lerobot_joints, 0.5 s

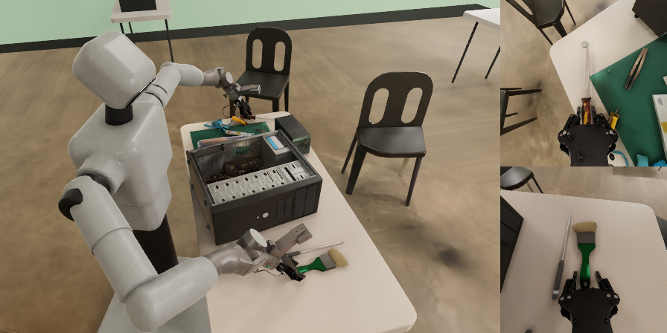R joints 72 44 -105 -95 94 19 -29, 521 -114 16, 58 29 -77, 45 -89 0, 44. L joints 34 81 -3 -41 -53 5 -44, 262 813 21, 48 14 -86, -9 -97 -21, 25. Camera 440 -727 959, -9 76 -64, 99 11 -1
{"right_j1.pos": 72.2, "right_j2.pos": 43.8, "right_j3.pos": -105.0, "right_j4.pos": -94.7, "right_j5.pos": 94.1, "right_j6.pos": 19.4, "right_j7.pos": -29.0, "right_grip.pos": 62, "left_j1.pos": 34.5, "left_j2.pos": 81.4, "left_j3.pos": -3.5, "left_j4.pos": -40.9, "left_j5.pos": -52.8, "left_j6.pos": 5.1, "left_j7.pos": -43.7, "left_grip.pos": 36}

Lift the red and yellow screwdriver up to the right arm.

{"right_j1.pos": 75.8, "right_j2.pos": 46.1, "right_j3.pos": -103.2, "right_j4.pos": -99.0, "right_j5.pos": 97.3, "right_j6.pos": 23.3, "right_j7.pos": -30.9, "right_grip.pos": 64, "left_j1.pos": 58.5, "left_j2.pos": 79.6, "left_j3.pos": -36.5, "left_j4.pos": -46.6, "left_j5.pos": -45.0, "left_j6.pos": 10.7, "left_j7.pos": -46.9, "left_grip.pos": 0}
